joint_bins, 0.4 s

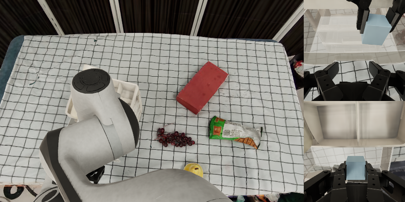R joints 35 11 9 -121 15 129 0, 376 168 198, -17 15 -97, -21 -97 -11, 30. L joints 19 -30 -44 -175 -152 163 87, 328 212 140, 67 -12 -73, -18 -98 0, 62. Camera 266 -11 849, 37 4 -93, 9 -100 -1

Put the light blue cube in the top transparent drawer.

128 128 128 128 128 129 128 0 128 128 128 128 128 128 128 186
